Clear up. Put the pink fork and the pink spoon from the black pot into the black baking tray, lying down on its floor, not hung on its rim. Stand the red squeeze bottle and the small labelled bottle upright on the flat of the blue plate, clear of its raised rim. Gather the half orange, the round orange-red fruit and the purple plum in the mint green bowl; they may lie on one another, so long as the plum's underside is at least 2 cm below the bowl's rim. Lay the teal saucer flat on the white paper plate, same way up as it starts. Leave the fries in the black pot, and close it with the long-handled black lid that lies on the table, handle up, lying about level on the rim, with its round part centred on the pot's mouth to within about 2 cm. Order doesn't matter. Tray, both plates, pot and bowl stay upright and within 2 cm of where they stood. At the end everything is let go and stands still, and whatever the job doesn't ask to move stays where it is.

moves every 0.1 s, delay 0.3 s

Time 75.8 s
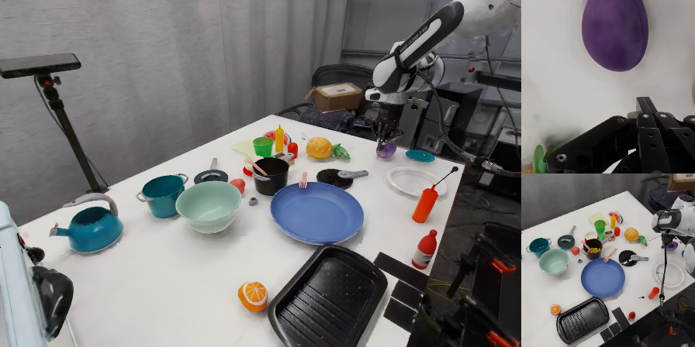C532 R608607463500600499544499410001e627481362

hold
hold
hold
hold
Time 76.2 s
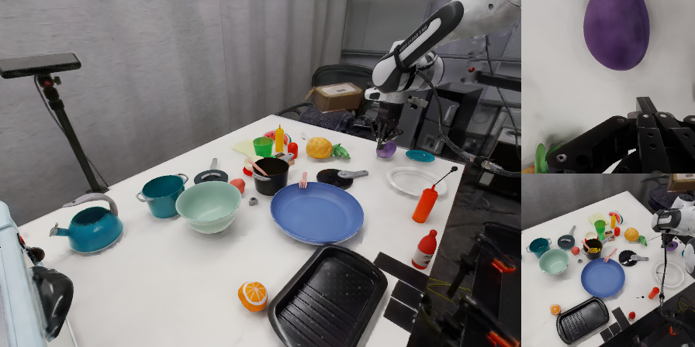C532 R607607463500600499544499410001e627481362

R502492503
R505482506
R514478516505494493540
R523477524510488486540
R525484525511485483540
R522491525511485484540
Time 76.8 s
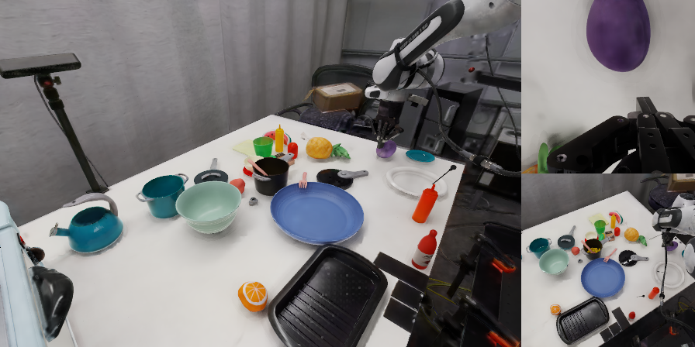C532 R608605464501600500545499411002e627481362

R512498517508490490540
R506502511505495495540
R502506506503497498540
R500506504503498499535
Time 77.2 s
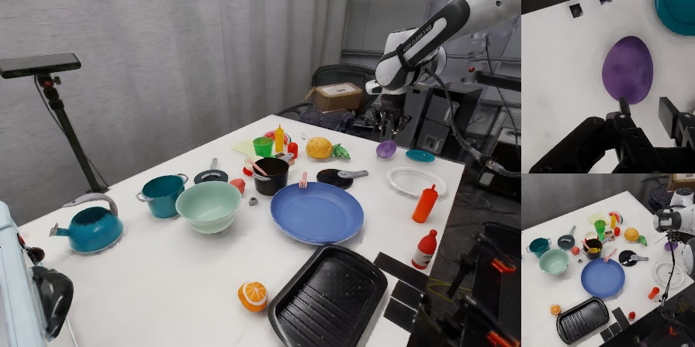C532 R616598471517598510556499417038e626480361

R499506504502499500525
R499506503502499500516
R499506502502499500506
R500505501
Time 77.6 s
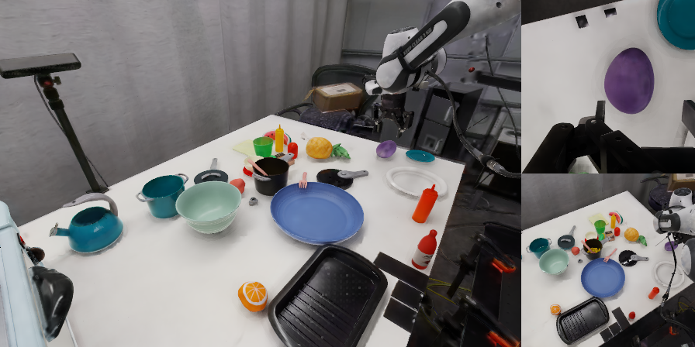C532 R617598473520597512559498419077e626480361

R500503499
hold
hold
R500498499
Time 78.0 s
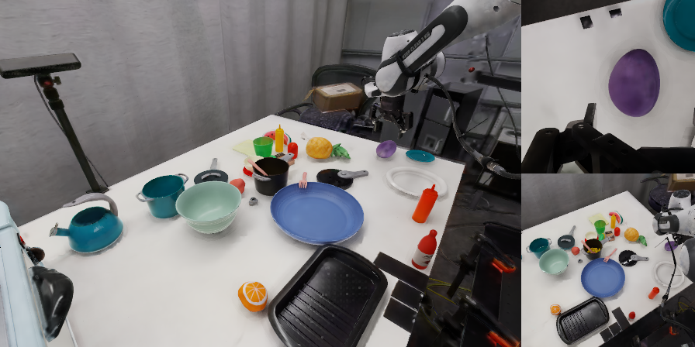C532 R617600474520597514559500420088e625481361

R500498499
R500498499
R500498499
R500498499
R500498499
R500498499
R502510501499502500500
R505522503499504500500
R508536505499504500500
R510549509
